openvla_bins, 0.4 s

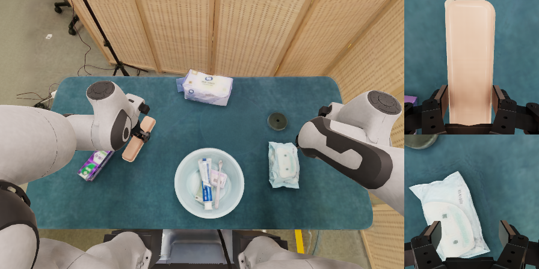R 387 51 739, 0 37 93, 94 32 -13, 65. L -254 10 817, 0 38 93, 92 37 -15, 47. Camera 858, 0 -37 -93

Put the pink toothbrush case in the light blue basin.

128 128 128 128 128 128 194 128 128 128 128 128 128 22
